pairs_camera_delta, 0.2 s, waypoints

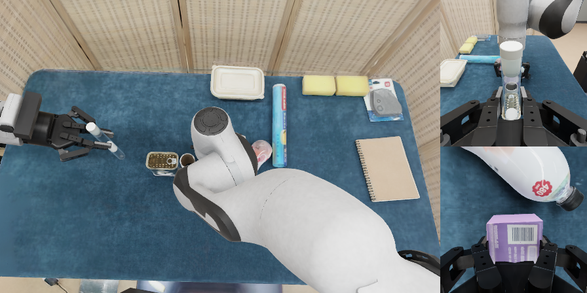R -24 60 844, -2 34 94, -2 94 -34, 56. L -277 -17 646, 90 17 41, -2 94 -35, 21. Camera 868, 1 -34 -94

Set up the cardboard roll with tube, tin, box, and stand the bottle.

R: position x=-4 y=+2 z=+5 rotation rx=+0.0 ry=+0.0 rz=+0.0 grip=-40 | L: position x=+0 y=+0 z=+0 rotation rx=+0.0 ry=-0.1 rz=+0.0 grip=-21
